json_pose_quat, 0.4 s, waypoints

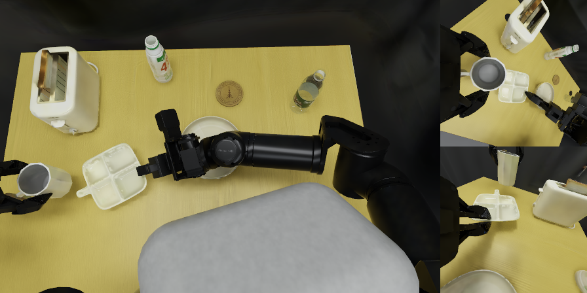R 300 247 83, 4 67 -74, 35 -70 -62, 5. L 263 475 174, 30 -40 -87, -80 -60 0, 80. Camera 150 22 891, 25 -1 -97, -4 -100 0
{"right": {"position": [0.300, 0.247, 0.083], "rotation": [0.350, -0.920, -0.160, -0.081], "gripper": 0.005}, "left": {"position": [0.263, 0.475, 0.174], "rotation": [0.115, 0.862, -0.435, 0.233], "gripper": 0.080}}

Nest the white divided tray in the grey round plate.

{"right": {"position": [0.348, 0.111, 0.079], "rotation": [0.376, -0.915, -0.117, -0.084], "gripper": 0.000}, "left": {"position": [0.263, 0.479, 0.174], "rotation": [0.114, 0.863, -0.435, 0.230], "gripper": 0.039}}
